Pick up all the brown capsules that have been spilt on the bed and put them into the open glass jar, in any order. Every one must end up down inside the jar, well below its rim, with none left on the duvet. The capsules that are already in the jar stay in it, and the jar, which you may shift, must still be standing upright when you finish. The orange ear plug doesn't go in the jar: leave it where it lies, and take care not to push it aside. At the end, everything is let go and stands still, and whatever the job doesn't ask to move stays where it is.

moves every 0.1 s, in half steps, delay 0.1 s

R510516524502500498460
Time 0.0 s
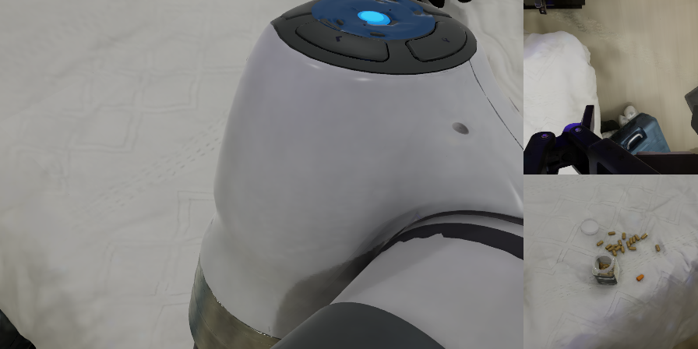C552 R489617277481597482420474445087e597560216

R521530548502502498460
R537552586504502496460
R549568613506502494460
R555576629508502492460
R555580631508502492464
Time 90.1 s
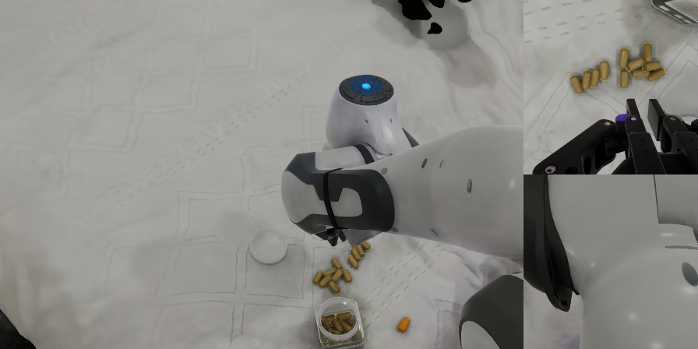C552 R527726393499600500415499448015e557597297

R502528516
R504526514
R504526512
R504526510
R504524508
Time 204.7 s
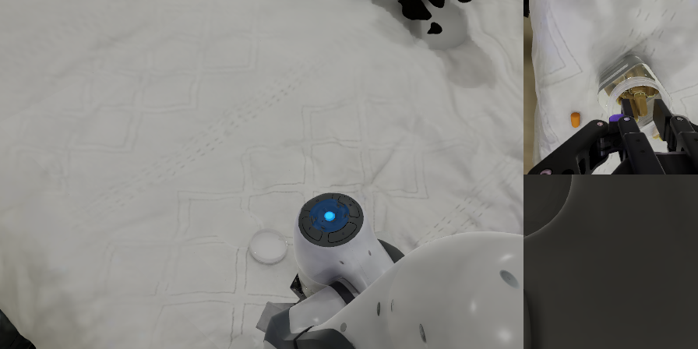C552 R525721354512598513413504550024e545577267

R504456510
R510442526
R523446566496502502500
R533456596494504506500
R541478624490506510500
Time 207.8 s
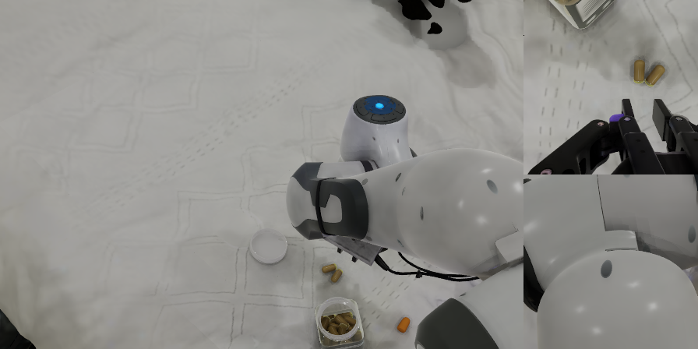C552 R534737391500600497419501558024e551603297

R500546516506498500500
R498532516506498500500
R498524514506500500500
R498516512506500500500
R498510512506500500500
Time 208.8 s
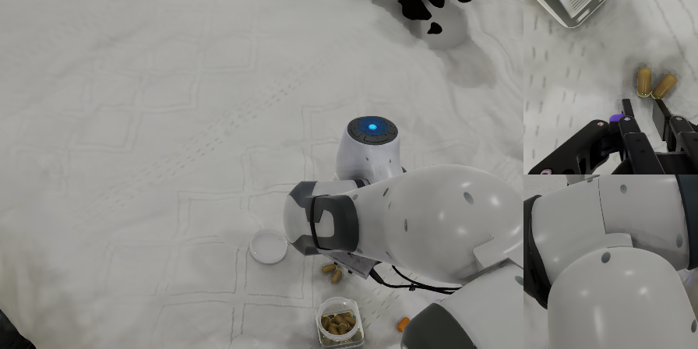C552 R534746392500600497418501557024e550610300

R492502482
R494500480
R494498478506502498500
R494496478506502498500
R494492478
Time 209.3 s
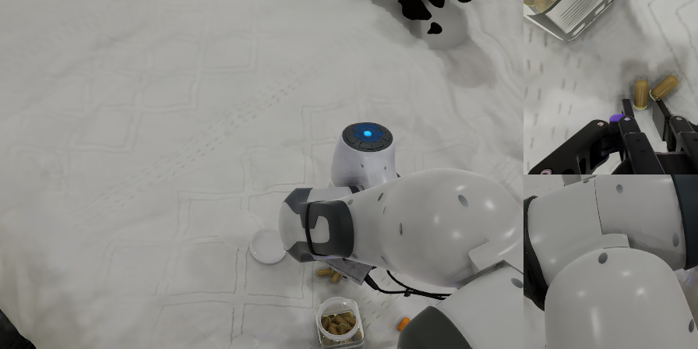C552 R531748390499600498418501557024e549610300

R498490480
R500490482
R502490484
R502490484
R502490484
R502490484
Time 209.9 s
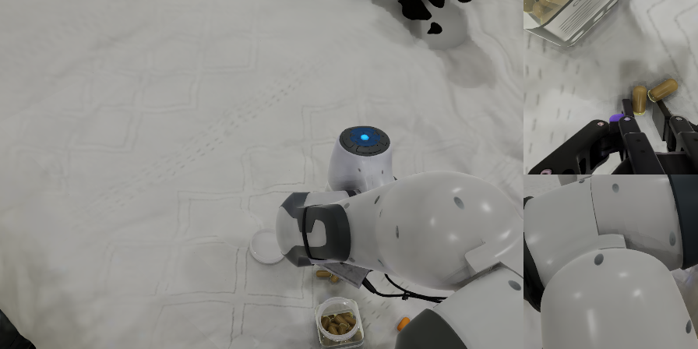C552 R530748389499600499417500556024e548609299

R504490486
R506492488
R508494492
R508498498
R508500502
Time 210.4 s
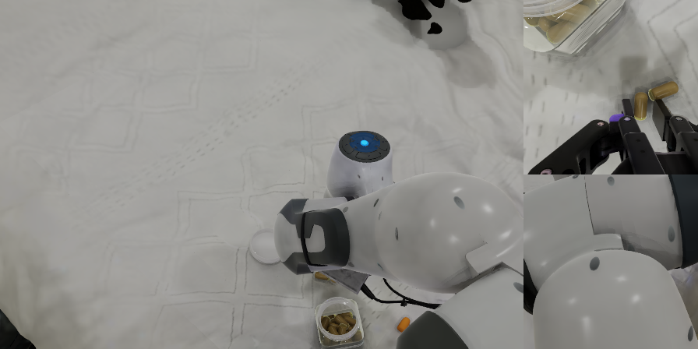C552 R530746387499600500418500557024e548607298

R504502504
R502504504
R500504504
R498504502
R500504504
R500504504
R500504504
R500504504
R500504504
R500504504
R500504504
R500502504
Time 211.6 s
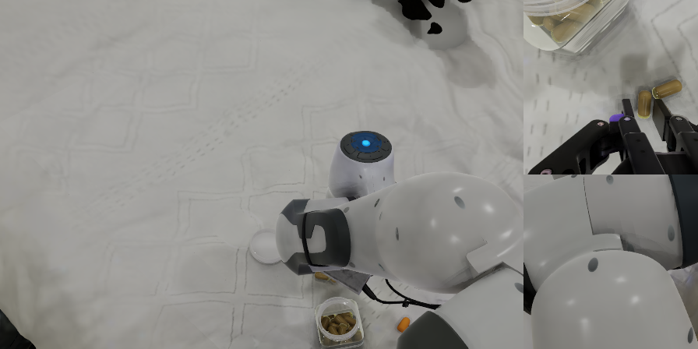C552 R531746387500600500418500558024e548607297

R498502504
R498500504
hold
hold
hold
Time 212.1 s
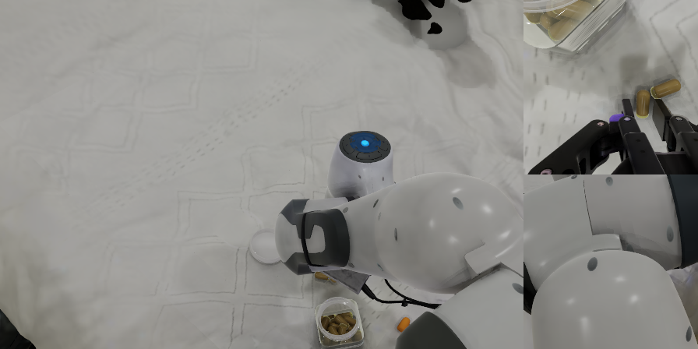C552 R531746387500600500418500558024e547607297

hold
hold
R502502498498500500476
R502502498498500500476
R502500498498500500478
R500498498498500500488
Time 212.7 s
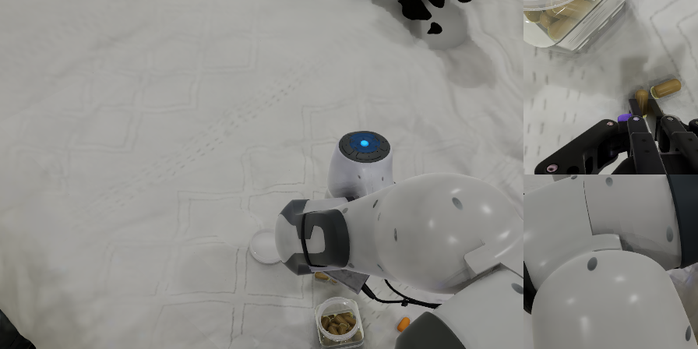C552 R531747387500600500418500558010e547607298

R500484498498500500491
R500470498500500500491
R500436494500500500491
R498406486
R494372462500500498491
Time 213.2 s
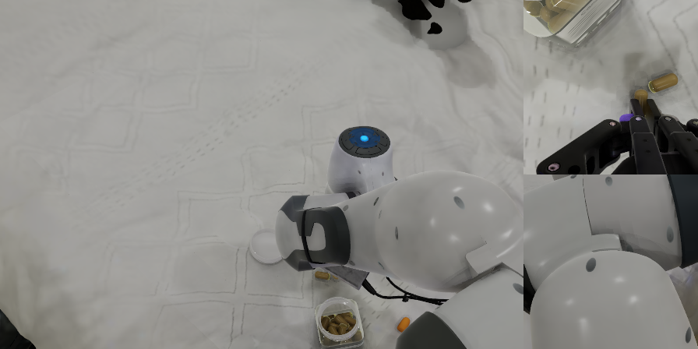C552 R531744389501600501418500557009e547605296

R491352438502500496491
R487354402506500494491
R485364372510500490491
R482394342512502488491
R482418324516500488491
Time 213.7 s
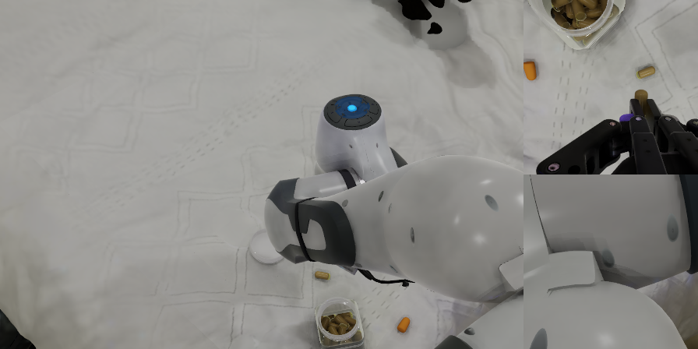C552 R528720382507600505418503557009e546590284

R486460332514500492491
R492492348512500496491
R503516388508500500491
R511528424
R516524456
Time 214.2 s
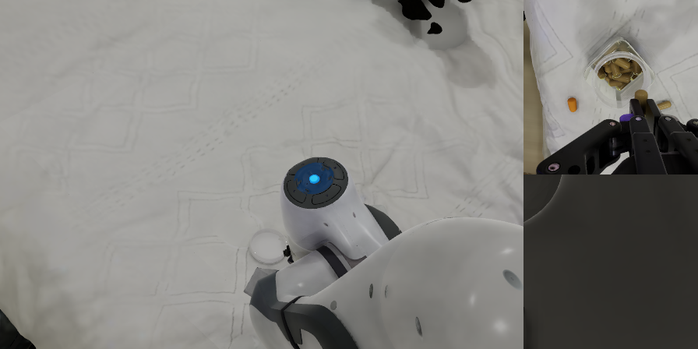C552 R524716359515598513419505558009e544577267

R514516476
R508506484
R502502488
R502500490
R500500490
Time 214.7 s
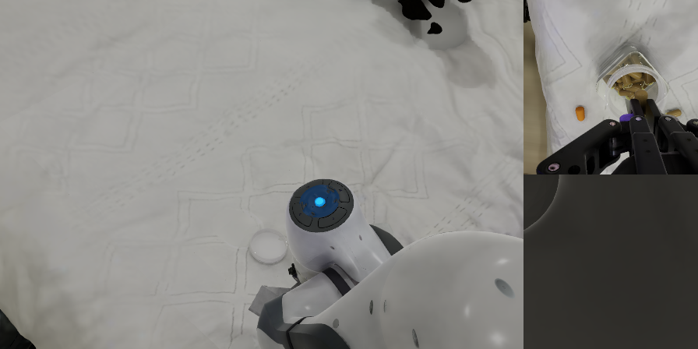C552 R525718356515598513419505558009e544577266

R502500490
R502500490
R502500488
R500498490
R496494490
R494494494
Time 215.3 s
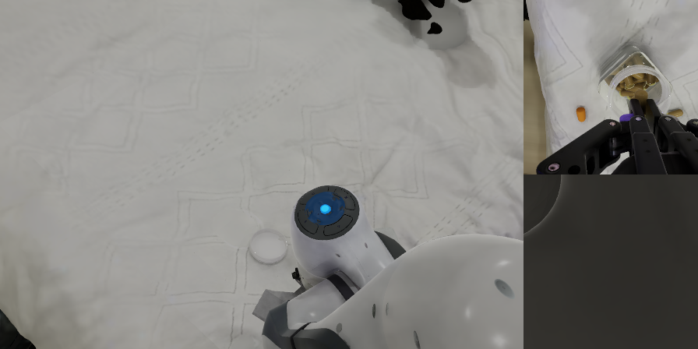C552 R526719355514598514419504558009e544577266

R494494496
R498498498
hold
hold
hold
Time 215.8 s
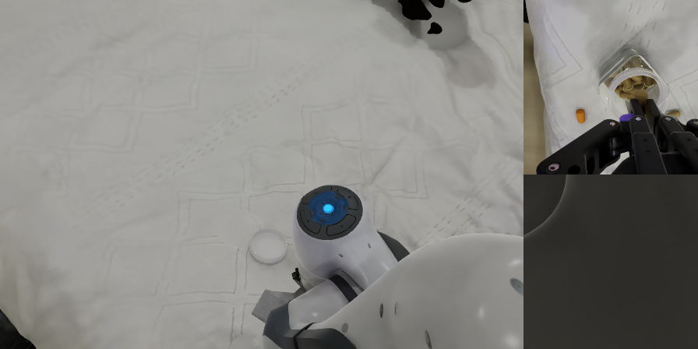C552 R525718355513598514419502558009e545576265

hold
hold
R502516502
R504530504
R504530504
R504536508
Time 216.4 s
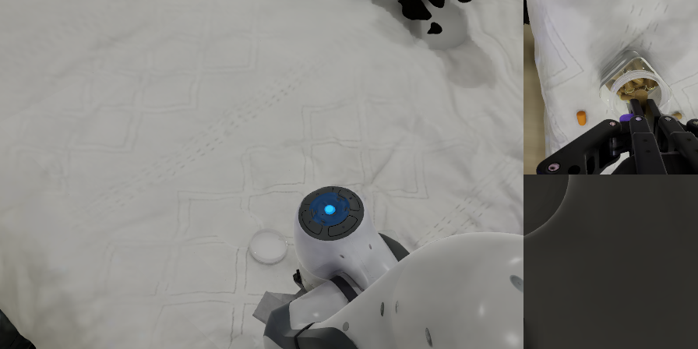C552 R526719354513598513419503558009e545576266

R504536510
R502536512
R502534514
R500528514
R500528514
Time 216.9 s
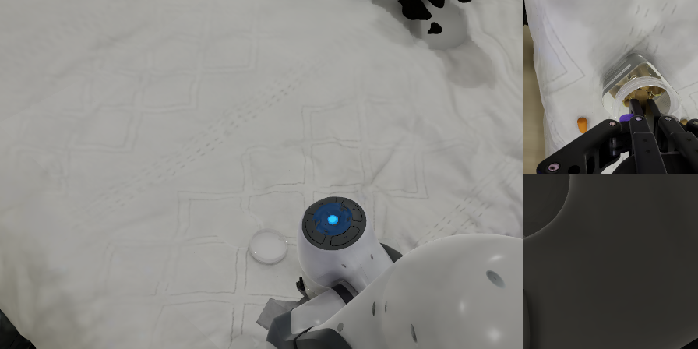C552 R527724354513598513419503558009e544578268

R498526516
R498528518
R498526518
R496520518
R496516516
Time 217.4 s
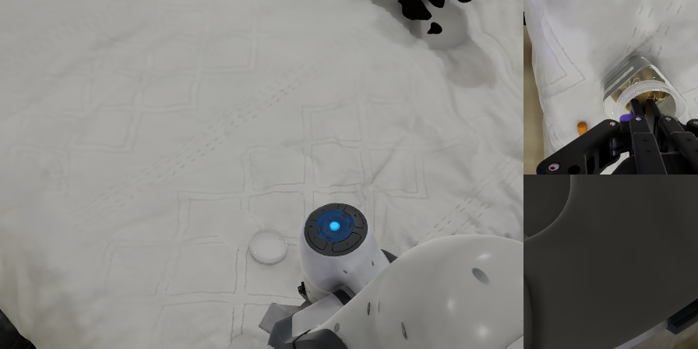C552 R527727354513598513419503558009e543580270

R494512516
R494510516
R496510516
R496510514
R498508510
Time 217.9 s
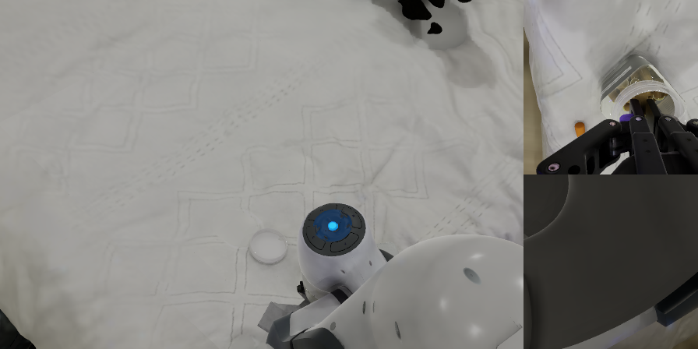C552 R527728355513598513418503558009e542581271

R500506506
hold
hold
hold
R500496498
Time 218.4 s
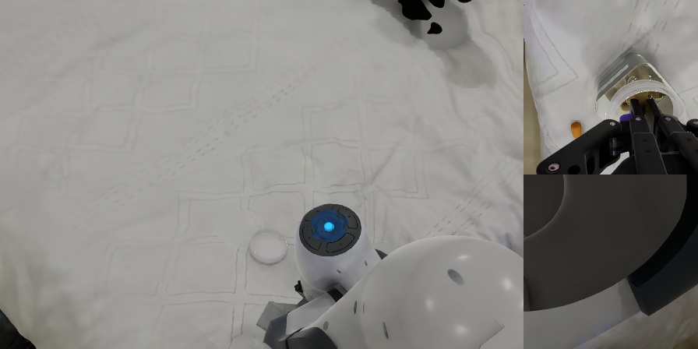C552 R527729356513598514418503558009e541582271

R500496498
R500496498
R500496498
R500496498
R500496498
R500496498
R500496498
R500496498
R500496498
hold
R502500496
R502500496
R504500496
R504500496498500500514
R504500496498500500507
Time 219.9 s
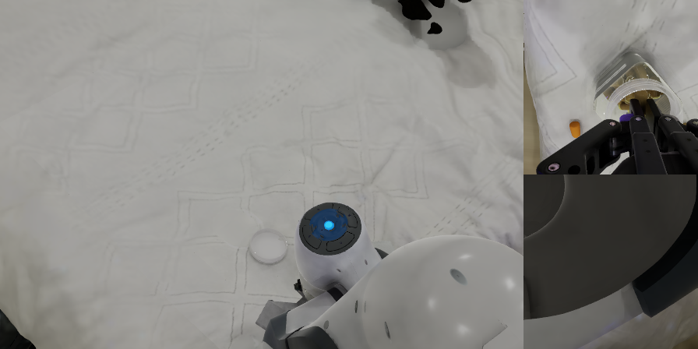C552 R526729356513598514418502558009e541582271

R502484492498500500506
R500470488
R496444484
R496422480
R494416500498520502500
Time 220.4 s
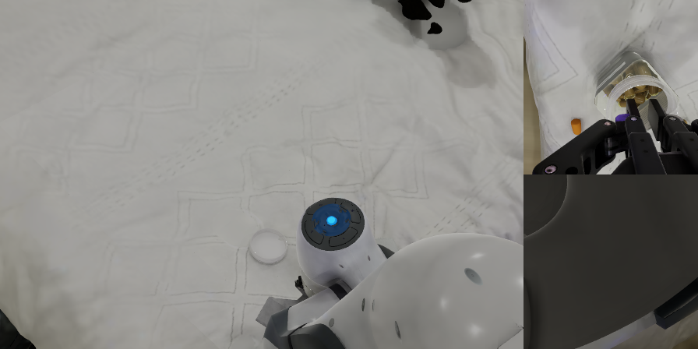C552 R526725356512598514419502558015e543580270

R494420522496540504500
R495444554496564506500
R491468580496578508500
R489496594498584510500
R491518602498588508500
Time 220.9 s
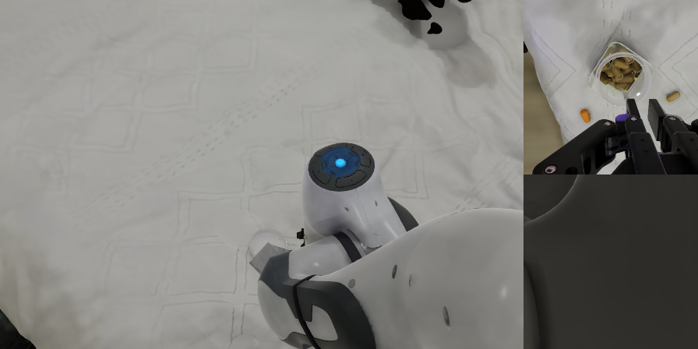C552 R525712361509599508438499579015e547576267

R493540604496588506500
R493552602496590506500
R489564598496590506500
R487574592496590506500
R487576576496580506500
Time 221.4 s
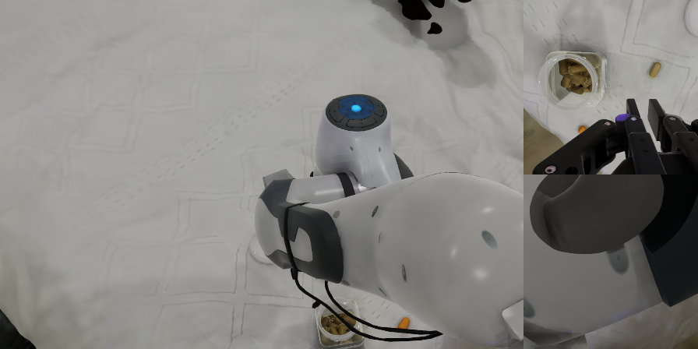C552 R526715376503600502488498599015e543585277

R485576562496570506500
R484572544496548502500
R484566534496530500500
R484554524498518498500
R486544518498512498500
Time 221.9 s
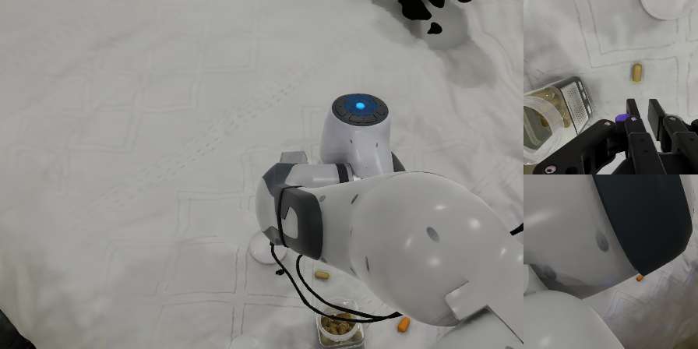C552 R526725383499600500520500598015e540596284

R488532514498508498500
R488524512498508498500
R490518512500508500500
R490516510500506500500
R490516510498506500500
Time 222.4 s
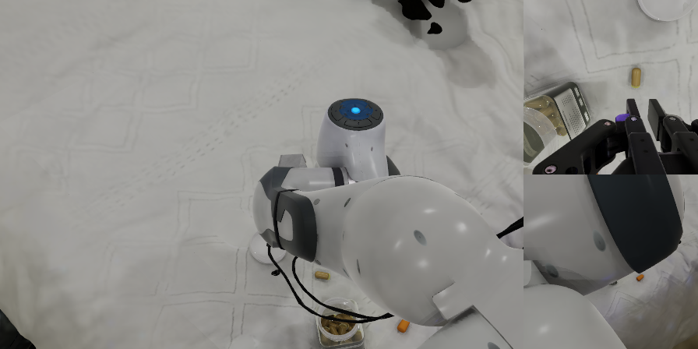C552 R525728384500600500521500598015e539598286

R490516510498506498500
R492516508
R496514506
R498508504
hold
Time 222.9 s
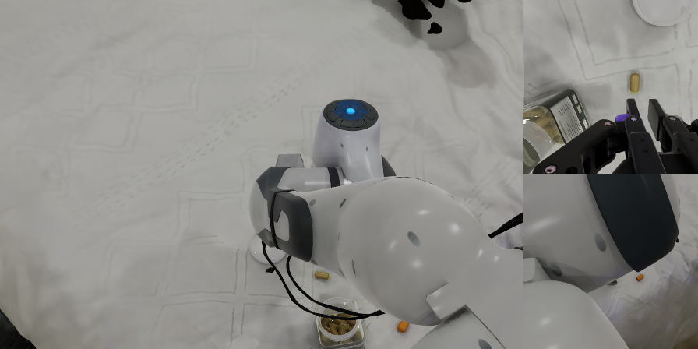C552 R524730385500600500524500597015e538600287

hold
R504494500
R504496498
R504496498
R504496496
R502496496
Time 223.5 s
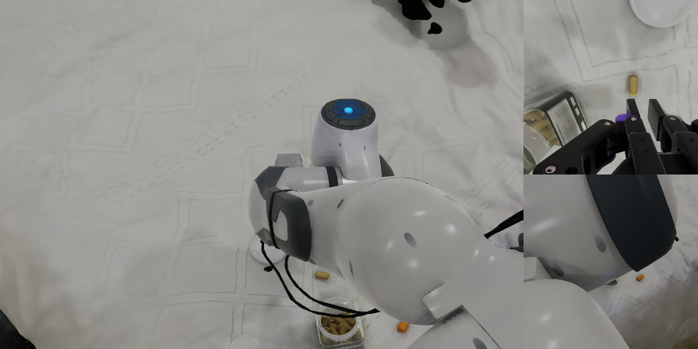C552 R524730386500600499524501597015e538601288

R502496496
R502496496
R502496496
R500496496
R500496496
R500496496
R502498496
R502500496
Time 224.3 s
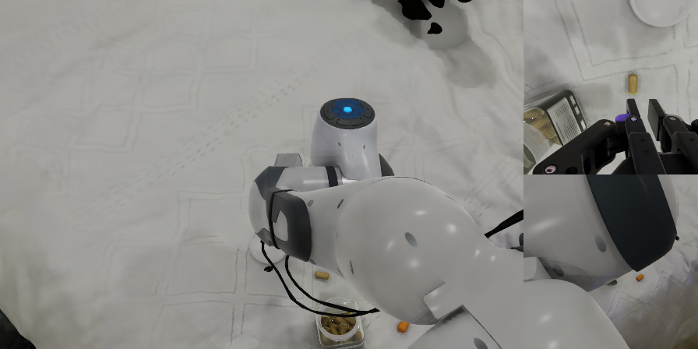C552 R524730386500600499524501597015e538601287

R502500496
R502500496
hold
hold
hold
hold
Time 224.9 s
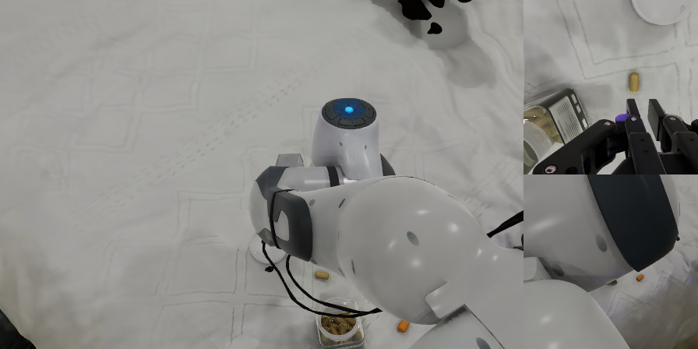C552 R524730385500600499524501597015e538601287

hold
R496518504502498500511
R494534510502498500511
R494556510502496500509
R494570514
R496574520
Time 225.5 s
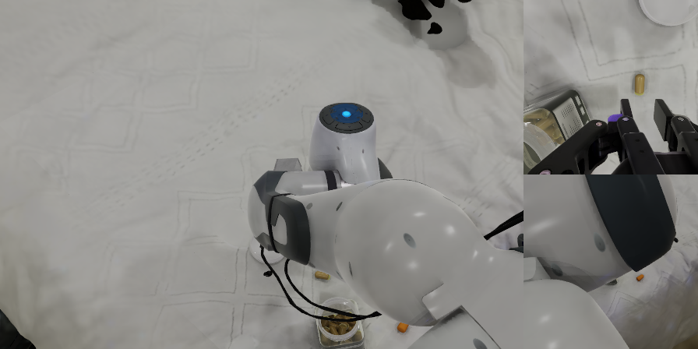C552 R524732384501600498524502597026e538602288

R496570526
R494552530504498504500
R492544530504498504500
R490538530504498506500
R490538528506498506500
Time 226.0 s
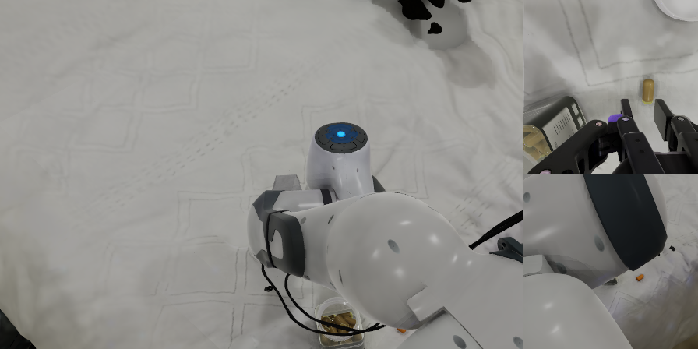C552 R524740383502600498523502597026e537606290

R490536528506498506500
R490538526504498506500
R490538526504498506500
R490536526504498506500
R492532524504498506500
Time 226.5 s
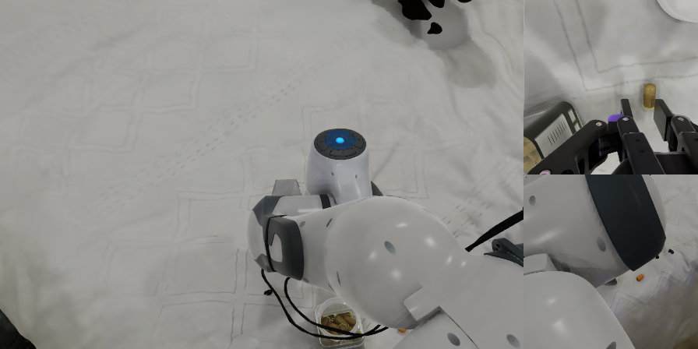C552 R524744383502600498523502597026e537608291

R492528522504498506500
R492524522504498506500
R492520522504498506500
R492520524504498506500
R492520524504498506500
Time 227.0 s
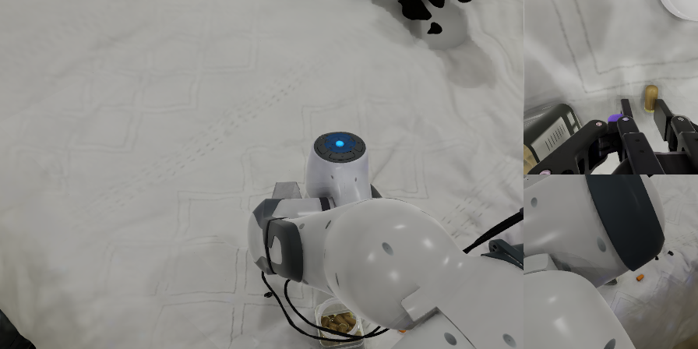C552 R524745383502600498523502597026e537610291

R494518520504498504500
R496514514
R496508508
R496502504
hold
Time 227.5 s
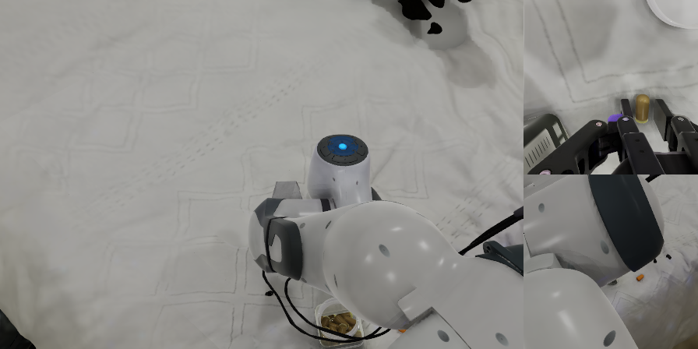C552 R524748386500600500523500597026e537612293

R500496498
R502498496
R502498496
R502498496
R502498496
R502498496
R502498496
R502498496
R502498496
R502498496
R502498496
R502498496
R502498496
R500498496
R500496498
R500496498
R500496498
R500498498500500500473
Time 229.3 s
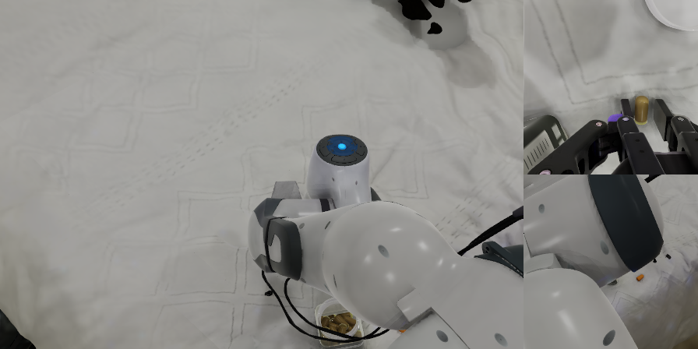C552 R523748386500600500523500597026e537613293

R500498498500500500473
R500498498500500500476
R500498498500498500486
R498484500500498500491
R498472500500498500491
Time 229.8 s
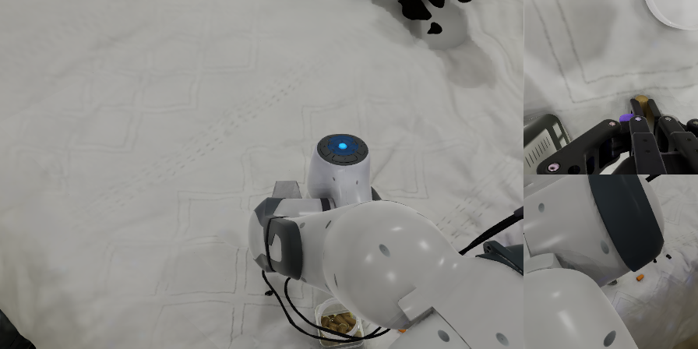C552 R523747386500600500523500597009e537612292

R500440496500500500491
R504412490
R508382470500500496491
R509362450502498492491
R509362418506500486491
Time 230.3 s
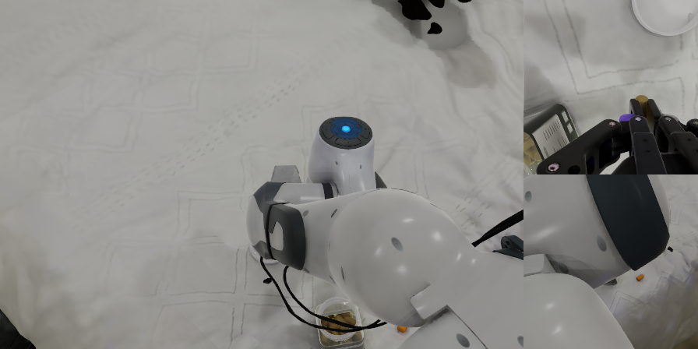C552 R522735386499600502522498598009e537604288

R511370394510502484491
R512398366512504482491
R514422352516504482491
R518460362516504484491
R521488378514504486491
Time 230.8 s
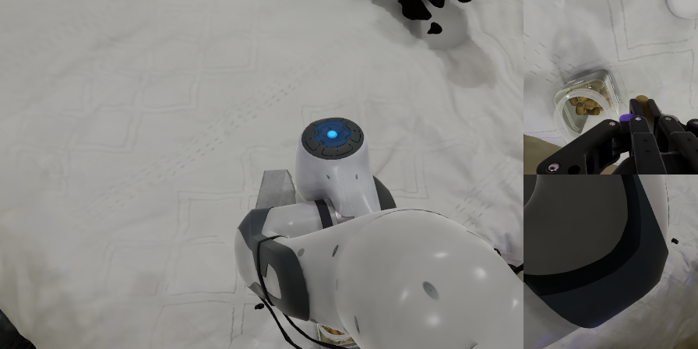C552 R522715368508599508520490598009e537585269

R521510418510504492491
R522520456508504494491
R518516490508504496491
R512510510506504498491
R502502518506504500491
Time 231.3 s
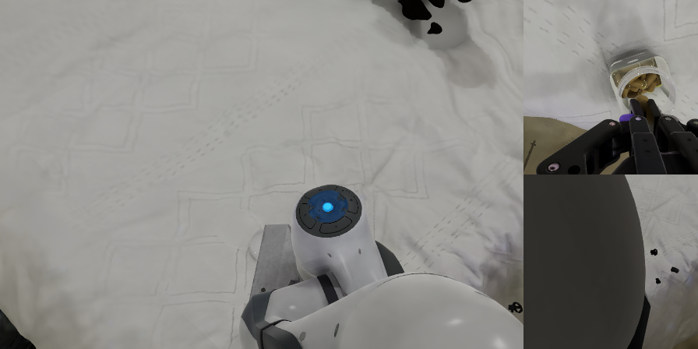C552 R525719352513599511519487597009e537579259

R496498522506504500491
R494496524506504500491
R494496524506504500491
R494496524506504500491
R494496524506504500491
R496496520
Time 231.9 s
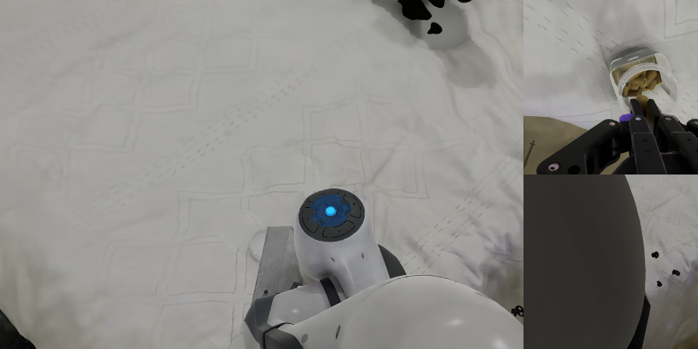C552 R526719352513598512520486597009e537579259

R496498516
R496498514
R498500510
R500502506
R500504502
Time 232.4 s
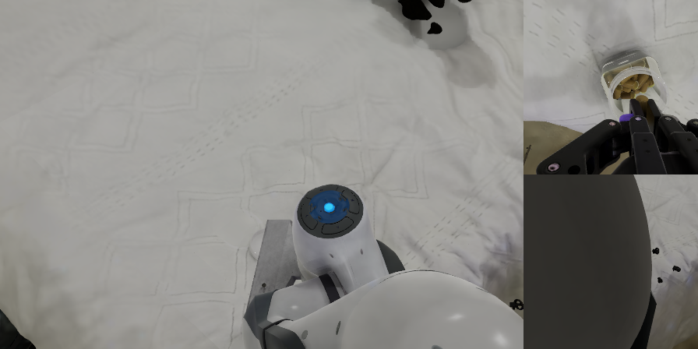C552 R525718354513598514521484596009e537579260

hold
hold
hold
hold
hold
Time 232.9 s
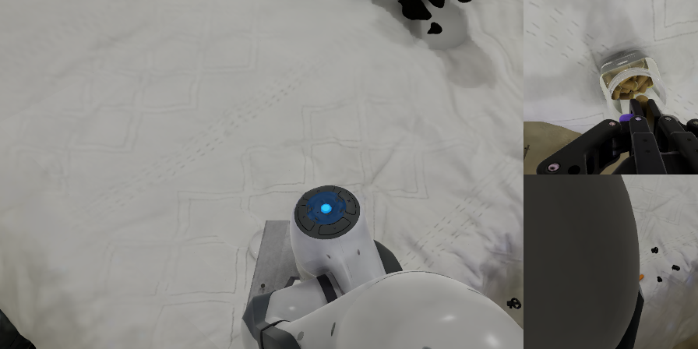C552 R525719355513598514521484596009e536580260

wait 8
R502512498
R504526500
R504526500
R504534504
R502534508
R500534512
R500532514
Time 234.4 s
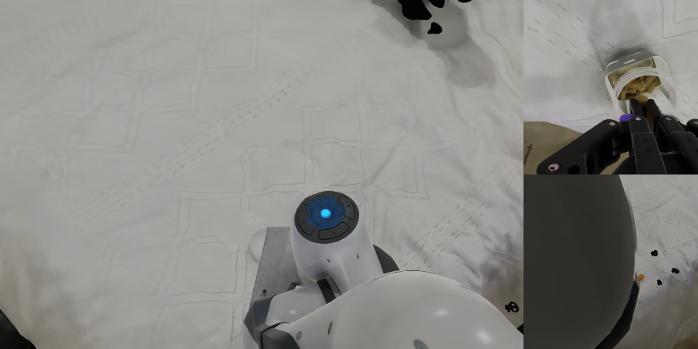C552 R526722353514598512521485597009e535581262

R500528514
R500526514
R500526514
R500526514
R500522514
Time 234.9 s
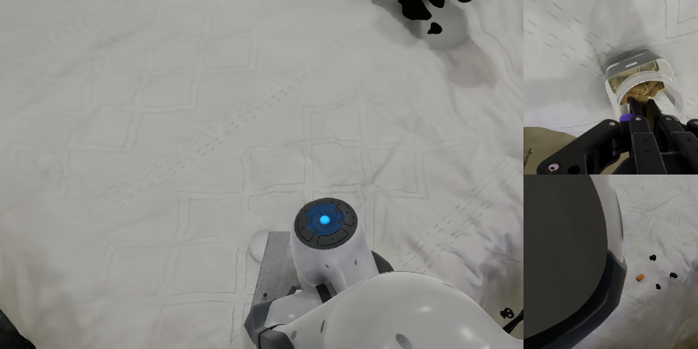C552 R526726354514598512522485596009e534583263

R498518514
R498512512
R498510512
R498508510
R498508510
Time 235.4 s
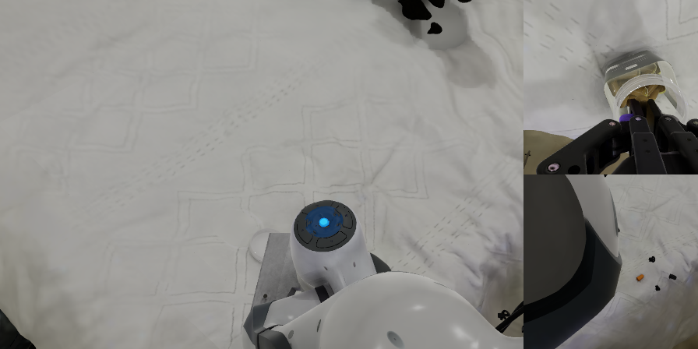C552 R526728354514598512523485596009e533585264

R500508508
R500506506
R500504504
hold
hold
